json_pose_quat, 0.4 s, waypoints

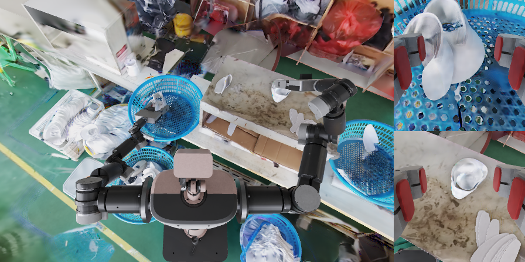R 545 -462 197, 67 0 -74, 0 -100 0, 106. L 765 270 -318, 79 -20 -58, -23 -97 2, 106. Camera -165 -9 1028, 47 0 -88, 0 -100 0
{"right": {"position": [0.545, -0.462, 0.197], "rotation": [0.002, 0.933, 0.002, 0.360], "gripper": 0.106}, "left": {"position": [0.765, 0.270, -0.318], "rotation": [0.063, 0.883, -0.096, 0.456], "gripper": 0.106}}

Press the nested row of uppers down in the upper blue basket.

{"right": {"rotation": [0.001, 0.933, 0.002, 0.360]}, "left": {"position": [0.767, 0.269, -0.322], "rotation": [0.064, 0.883, -0.093, 0.456]}}
